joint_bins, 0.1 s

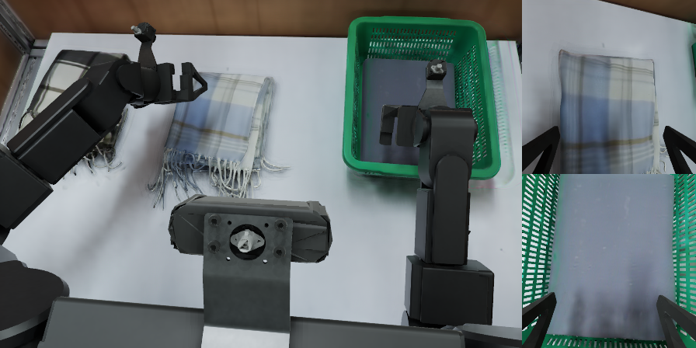R joints -10 5 -1 -105 -5 -1 82, 445 -225 104, 55 1 -84, 0 -100 -1, 99. L joints 35 -43 -47 95 80 27 -48, 497 217 118, 47 -41 -78, -11 -91 41, 99. Camera 23 -32 809, 40 10 -91, 9 -99 -7

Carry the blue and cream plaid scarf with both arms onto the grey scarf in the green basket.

128 128 128 128 128 128 128 253 130 127 125 128 130 130 128 252
